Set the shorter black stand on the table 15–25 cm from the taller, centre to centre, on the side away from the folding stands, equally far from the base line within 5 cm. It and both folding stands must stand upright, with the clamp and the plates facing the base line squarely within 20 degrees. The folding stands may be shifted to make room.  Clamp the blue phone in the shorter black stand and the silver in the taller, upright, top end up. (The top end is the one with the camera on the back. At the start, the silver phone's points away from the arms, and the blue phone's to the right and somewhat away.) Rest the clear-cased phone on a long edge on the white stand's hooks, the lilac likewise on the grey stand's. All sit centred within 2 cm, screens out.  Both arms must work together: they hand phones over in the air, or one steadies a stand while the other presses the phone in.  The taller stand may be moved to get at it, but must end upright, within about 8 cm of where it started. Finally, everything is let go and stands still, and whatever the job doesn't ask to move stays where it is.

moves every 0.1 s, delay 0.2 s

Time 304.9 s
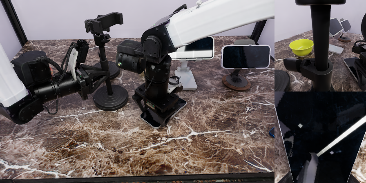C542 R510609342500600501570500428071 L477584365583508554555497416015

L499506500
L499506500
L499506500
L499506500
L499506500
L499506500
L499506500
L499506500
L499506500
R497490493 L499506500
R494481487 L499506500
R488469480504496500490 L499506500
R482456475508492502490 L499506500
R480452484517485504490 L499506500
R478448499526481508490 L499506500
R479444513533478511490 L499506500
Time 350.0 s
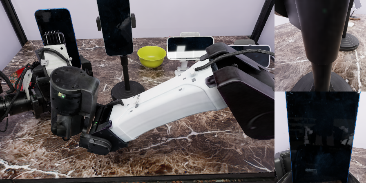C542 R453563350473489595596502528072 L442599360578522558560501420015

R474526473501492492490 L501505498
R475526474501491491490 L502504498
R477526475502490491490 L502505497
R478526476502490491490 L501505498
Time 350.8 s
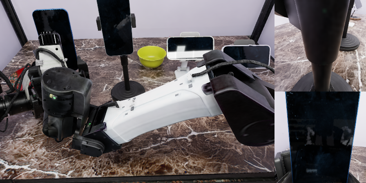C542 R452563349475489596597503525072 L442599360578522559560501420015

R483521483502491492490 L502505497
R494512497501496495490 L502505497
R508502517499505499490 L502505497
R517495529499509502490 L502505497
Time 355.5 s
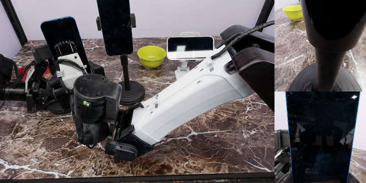C542 R460567346461490592592492538072 L440603362591532524525501403032

R501497500 L508483490501505490500
R501497500 L508483493502504491500
L507484494502504491500
L506485496502503492500
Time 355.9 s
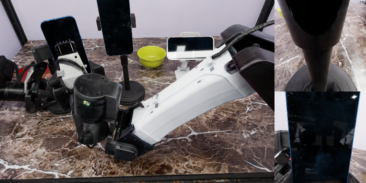C542 R460566346462490592592493538072 L441603360593532521522500402032

L506486497502503493500
R500502501 L504489498502502495500
L503492499502501496500
L501494500
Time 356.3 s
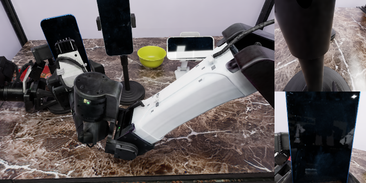C542 R460565346462490592592493538072 L442601359594527519520499402032

L501495500
hold
hold
hold
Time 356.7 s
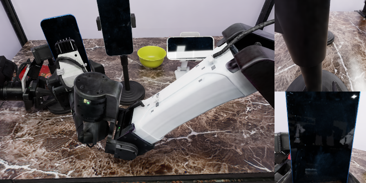C542 R460565346462490592592493538072 L442599359595523519519500402032

L500502500
L500502500
L500502500
L500502500
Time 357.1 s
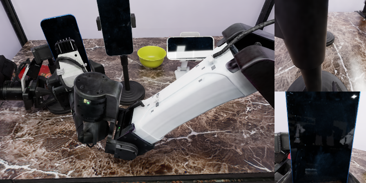C542 R460565346462490592592493538072 L442598359595523519520500402032

L500502500
L500502500
L500502500
R499501502 L500502500500500501475
R498500504 L500502500500500501475
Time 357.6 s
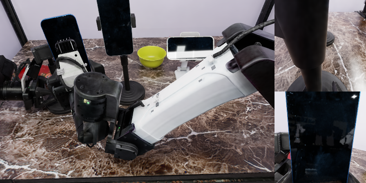C542 R460565346462490592592493538072 L442598359595523519520500402032

R497500506 L500502500499500501476
R496500508 L500502500499500501485
R496500508 L500502500499499501485
R496500508 L499501500499497501485
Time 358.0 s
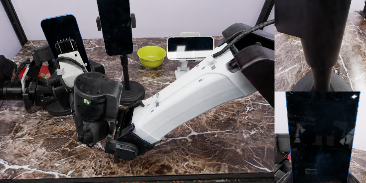C542 R460565346462490592592493538072 L442598359595523519520501402016

R496500507 L499501500499495501490
R496500506 L499501501499492501490
R496501505 L499500503499490501490
R496504503 L499500505499489501490
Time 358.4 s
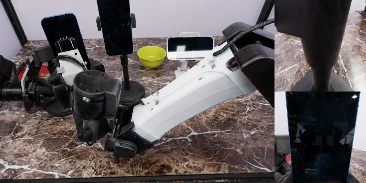C542 R460565347462490592593493537072 L442598358595523521522501402016

R497507500 L499500507500488501490
R497508499 L498499509500487501490
R498508498 L497499510500484501490
R499507499 L497499511500483501490
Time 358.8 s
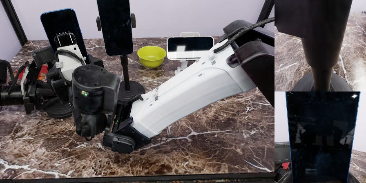C542 R459563349462490592593494537072 L443598357593523529529500404016

R499503499 L496499512500480501490
L495499514500478501490
R500498499 L494499515501478501490
R500498499 L493500516501478501490
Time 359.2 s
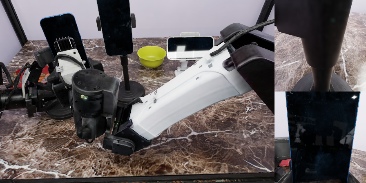C542 R459566348462490592592492538072 L443598356589524540541500409016

L492500517501480501490
L491500517501482500490
R500498499 L490500516501486500490
L490501515501489500490
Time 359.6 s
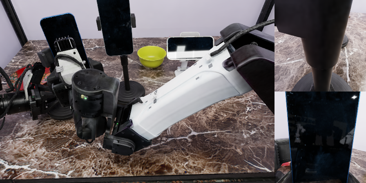C542 R459566348462490592592492538072 L444598356583524550552499415016

L491503513501491501490
L492506511501493501490
L493506510501493501490
L492506509501494501490
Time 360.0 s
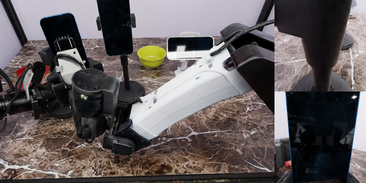C542 R459566348462490592592493538072 L444598357580524555556499417016

L493505508500494501490
L493505508499494501490
L494505507499495501490
L493505508499494501490
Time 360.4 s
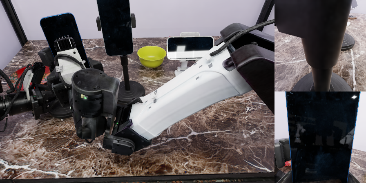C542 R459566348462490592592493538072 L444598358580523555557500418016

L494505507499495501490
L495505506499496502490
L495505505499496502490
L496505504499497502490
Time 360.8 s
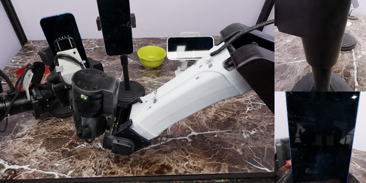C542 R459566348462490592592493538072 L443598359579523557558500419016

L496505504499497501490
L496505504499497501490
L496505504499497501490
L497505503499498502490
L497505503499498502490
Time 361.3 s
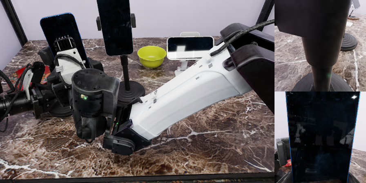C542 R459566348462490592592493538072 L443598359579522557559500419016

L497505503499498502490
L497505503499498502490
L497505502
L497505502
L497505502
L497505502
L497505502
L497505502
R499505502500498501490 L497505502
R498510505500496501490 L497505502
R494514507500495501490 L497505502
R490517509500494501490 L497505502
R488519510500495499490 L497505502
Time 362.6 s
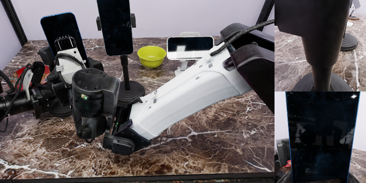C542 R459565348461490592592494538072 L443598359579522558559500419016

R487517509500496499490 L497505502
R490512506500497498490 L497505502
R492509504500497498490 L497505502
R492509500499497497490 L497505502
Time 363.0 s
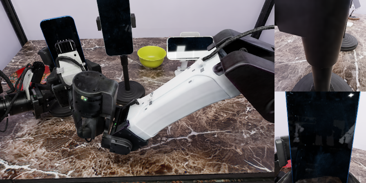C542 R456568350459489591591496541072 L443598359579522558559500419016

R491511497499497496490 L497505502
R489512494499497496490 L497505502
R488514491499497496490 L497505502
R487514489500497496490 L497505502
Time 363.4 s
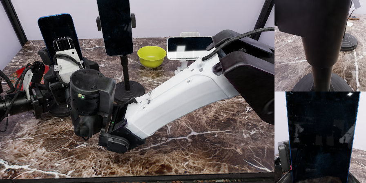C542 R455566351459488590591498541072 L443598359579522558559500419016

R487513487500498496490 L497505502
R486513484500497495490 L497505502
R485513481500496495490 L497505502
R482512479500495494490 L498505502
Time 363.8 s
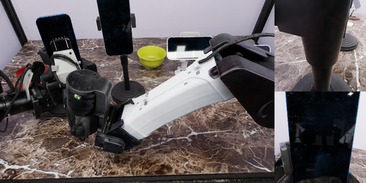C542 R454567351461488591592499540072 L443598359578522558559500419016

R480512476500494494490 L498505502
R480512477500493493490 L498505502
R481512477501491493490 L498505501
R481512478501490493490 L498505501
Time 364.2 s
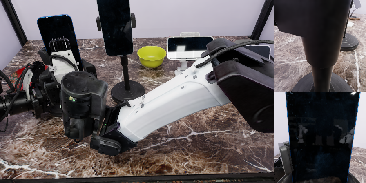C542 R454567350465488593593501536072 L443598359578522558559500420016

R481512478501490493490 L498505501
R481512478501490493490 L498505501
R481511478501490493490 L498505501
R481511478501490493490 L498505501
R481511479501490493490 L498505501
R482511480501490494490 L498505501
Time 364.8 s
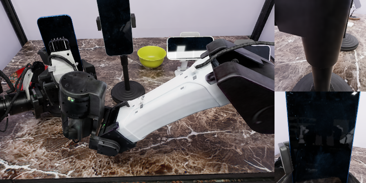C542 R454567350465489593594501535072 L443598359578522558559500420016

R484510482501491495490 L498505501
R488508488501493497490 L498505501
R494504494501496499490 L498505502498498501490
R498500499 L498505502498498501490
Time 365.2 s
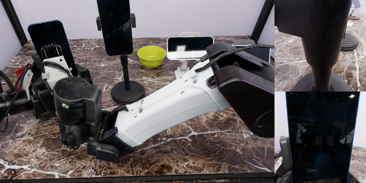C542 R450569346459491591591496540072 L443598359579522558559501419016

R500497501 L498505502498498501490
R501497501 L498505502498498501490
R501497501 L498505502498498501490
R501497501 L497505502498498501490
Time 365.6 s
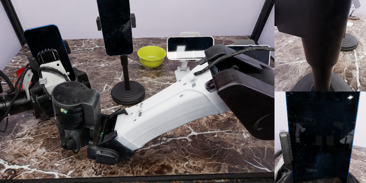C542 R449570345457491590590495543072 L443598359579522558559501419016

R501497501 L498505502498498501490
R501497501 L498505502497498501490
R501497501 L498505502498498501490
R501497501 L498505502498498501490
R501497502 L498504502
R501498502 L497505502498498501490
R500498503500496501490 L498505502498498501490
R500498503500492502490 L498505502498498501490
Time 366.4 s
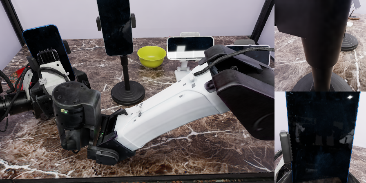C542 R449570345457491590590494543072 L443598359579522558559501419016

R499498505499488502490 L498505502498498501490
R500496507498487502490 L497505502498498501490
R500488509497487503490 L497505502497498501490
R500479510498487505490 L498506502497498501490
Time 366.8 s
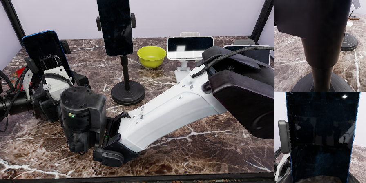C542 R448575344449491585586494551072 L443598359579522558559502419016

R500476510498487505490 L497505502497498501490
R500476511498487505490 L497505502498498501490
R500476512498488505490 L497505502498498501490
R501476512498489505490 L498505502498498501490
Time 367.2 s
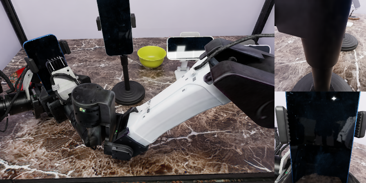C542 R447577345437492577578495563072 L443598359579522558559502419016

R502476511499493504490 L498505502498498501490
R504476509499496504490 L498505501
R504476509499499503490 L499505501
R505476509 L499505501
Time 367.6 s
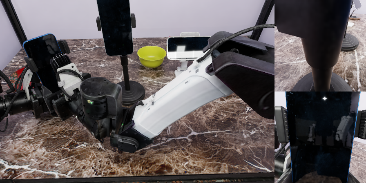C542 R446577346429493570571498571072 L443598359578522558560501420016

R505476509 L499505501
R505476509 L499505501
R505476509 L499505501
R504477508500502503490 L499505501
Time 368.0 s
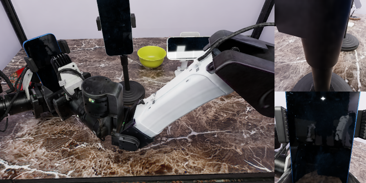C542 R446577346428493569569498572072 L443598359578522558560501420016

R504479507501502505490 L499505500
R504480506501502506490 L500505499
R504480505501502507490 L500505499
R504481505501502507490 L500505499
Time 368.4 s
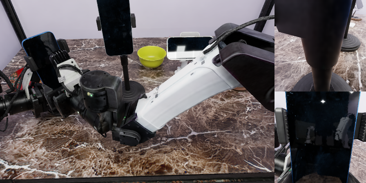C542 R446576347427496568569496573072 L442598360577522559561500421016

R504481505501503507490 L501505499
R503482504501503506490 L501505499
R503485503501502506490 L501505498
R502490502501502504490 L501505498
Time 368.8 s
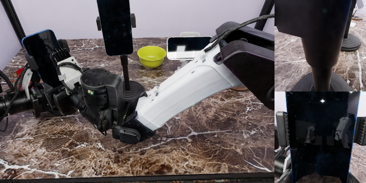C542 R446574347427495568569497573072 L442598360577522560561500421016

R502492501501502504490 L501505498
R502492501501502504490 L501505498
R502493501501502504490 L501505498
R502493500500502504490 L501505498
R501494500500502503490 L501505498
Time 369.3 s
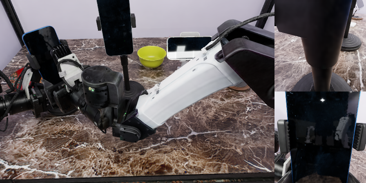C542 R447573348428494569569498572072 L442598360577522560561501421016

R500498499 L501505498
L501506498497500501490
L501505498497500501490
L501505498
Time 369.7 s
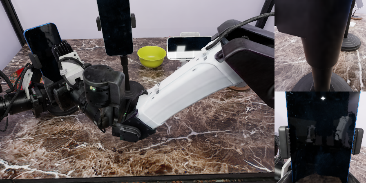C542 R447571348429492570570499571072 L442598360577522560561502421016

L501505499
L501505499
L501505499
L501505499
R498499499 L501505499
R498499499 L501505498
R498500500500496500490 L501505498
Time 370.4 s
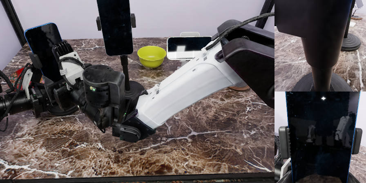C542 R447571348429492570570499571072 L442598360577522560561502421016

R497500500500493501490 L501505499
R497500501499490501490 L501505499
R496500502499486501490 L501505498
R496500502499484501490 L501505499
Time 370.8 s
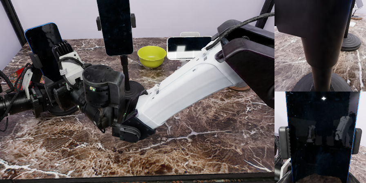C542 R447571348429492570571499571072 L442598360577522560561502421016

R496500501499483501490 L501505498
R497501499500485501490 L502504497
R497501498500487500490 L503504496499503501490
R499500499500489500490 L503504496499503501490
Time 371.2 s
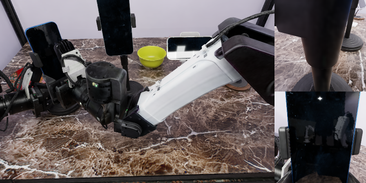C542 R447571350426492567567501574072 L441598361576522561563501422016

R501501501500490500490 L504504495499504501490
R503501502500490500490 L504504495499504501490
R504501504500491500490 L504504495499504501490
R503501504500491500490 L504504495499504501490
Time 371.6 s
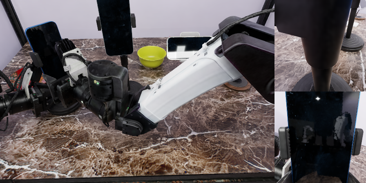C542 R447571350424492565565501576072 L441598361575523562563501422016

R503501503500492500490 L504504495499504501490
R503501503500493500490 L504504495499504501490
R503501502500493500490 L504504494499504501490
R503501502500494500490 L504504494499504501490
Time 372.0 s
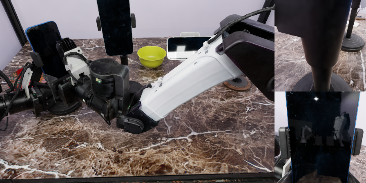C542 R447571350423492563563501577072 L441598361575523562563501423016

R503501502500494500490 L504504494499504501490
R503501502500494501490 L504504494499504501490
R502501501500496501490 L504504494499504501490
L504504494499504501490
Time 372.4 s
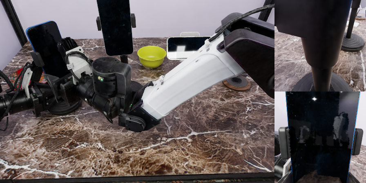C542 R447571351421493561561501580072 L441598361575523562563501423016

L504504494499504501490
L504504494499504501490
L504504494499504501490
L504504494499504501490
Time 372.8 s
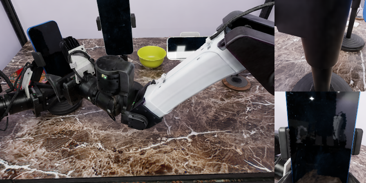C542 R447571351419492558558501581072 L441598361575523562563501423016

R500501501500497501490 L504504494499504501490
R499500502499494501490 L504504494499504501490
R498500503499492501490 L504504494499504501490
R497500503499490500490 L504504494499504501490
R497500502499492500490 L504504494499504501490
R497500501500495499490 L505504494499504501490
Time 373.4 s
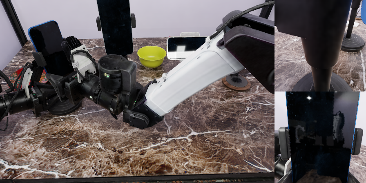C542 R447571351417492555555502584072 L441598361575523562563501423016

R497500500500497499490 L505504493499505501490
R497500499 L506504493499505501490
R497500499500498499514 L506504492499505501490
R497500499500498499514 L506504492499505501490
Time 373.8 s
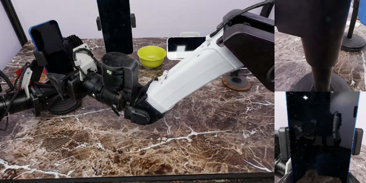C542 R447572352415491551551503586072 L441598362575523562564501423016

R498500499500499499513 L506504492499505501490
R498514502499501494500 L506504492499505501490
R496530501498502490500 L506504492499505501490
R495541504497503487500 L506504492499505501490
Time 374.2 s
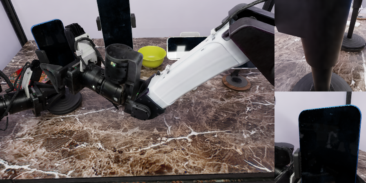C542 R447562351414482548547506588085 L441598362575523562564501423016

R497546507496505486500 L506504492499505501490
R497545507496505486500 L506504492499505501490
R498545507496505487500 L506504492499505501490
R498544507496504487500 L506504492499505501490
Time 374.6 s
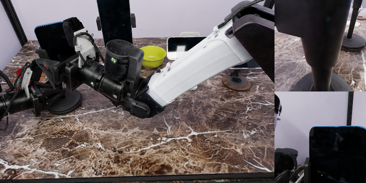C542 R447559350414479546546506589085 L441598362575523562564501423016

R499540506496503489500 L506504492499505501490
R500529507497502491500 L506504492499505501490
R502513507498502496500 L506504492499505501490
R504499506 L506504492499505501490
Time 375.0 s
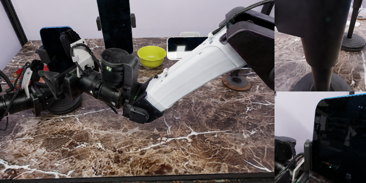C542 R446569350413489548548504588085 L441598362575523562564501423016

R504494506 L506504492499505501490
R504493505 L506504492499505501490
R503493503 L506504492499505501490
R502493502 L506504492499505501490
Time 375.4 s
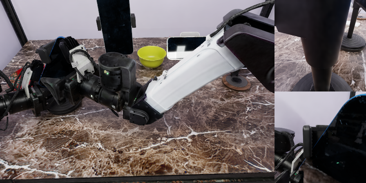C542 R445572350413493548548503588085 L441598362575523562564501423016

R502493502 L506504492499505501490
R502493501 L506504492499505501490
R502493501 L506504492499505501490
R502493501 L506504492499505501490
R501494500 L506504492499505501490
R501495500 L506504492499505501490
R501496500 L506504492499505501490
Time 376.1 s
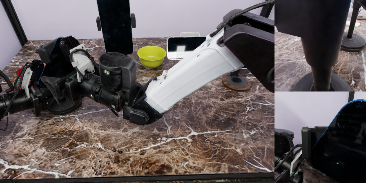C542 R446572350413492549549503587085 L441598362575523562564501423016

R501496500 L506504492499505501490
R501497500 L506504492499505501490
R501498500 L506504492499505501490
L506504492499505501490
